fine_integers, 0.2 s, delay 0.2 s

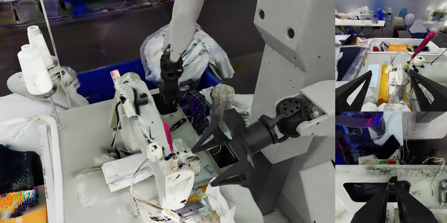R 318 -274 -2, 1 -1 -100, -1 100 -1, 18. L 439 233 270, 93 -3 -37, -3 -100 3, 89. Camera 666 594 781, -27 -71 -65, -93 37 0
31793,-27389,-239,-185,31274,-84,1781,43908,23289,26981,25736,-77,17350,8940

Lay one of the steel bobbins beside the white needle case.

31621,-27027,4158,783,31350,-90,1292,43907,23286,26980,25736,-74,17349,8940
